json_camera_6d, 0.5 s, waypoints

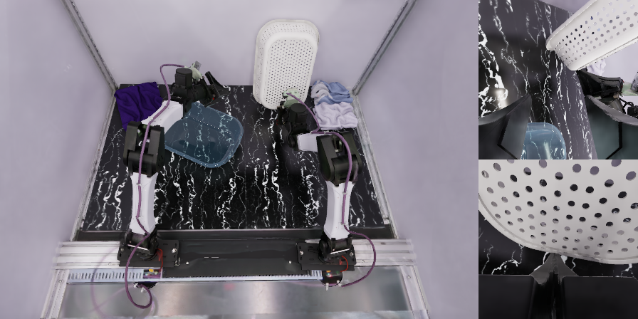R 174 -214 1134, -22 -71 67, 98 -18 14, 0. L -67 -259 1054, 68 -38 63, 58 -26 -77, 65. Camera 958, 4 -47 -88
{"right": {"position": [0.174, -0.214, 1.134], "rotation": [-0.021, -0.683, -0.730, 0.975, -0.175, 0.136], "gripper": 0.000}, "left": {"position": [-0.067, -0.259, 1.054], "rotation": [-0.454, -0.890, -0.045, 0.579, -0.257, -0.774], "gripper": 0.065}}

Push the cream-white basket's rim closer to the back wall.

{"right": {"position": [0.183, -0.207, 1.145], "rotation": [-0.026, -0.711, -0.702, 0.978, -0.165, 0.131], "gripper": 0.000}, "left": {"position": [-0.056, -0.260, 1.022], "rotation": [-0.419, -0.907, -0.046, 0.543, -0.210, -0.813], "gripper": 0.066}}
